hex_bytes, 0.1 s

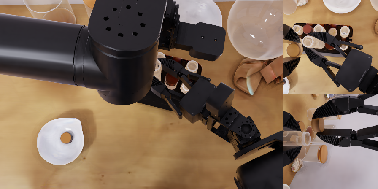R 27 707 239, -75 17 64, 64 -1 77, 28. L 2 647 225, 0 100 0, -19 0 -98, 28. Camera 858, 0 97 25, 100 0 0

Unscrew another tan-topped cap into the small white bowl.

800800800800800800FFF7358F188D8198048BFFFF
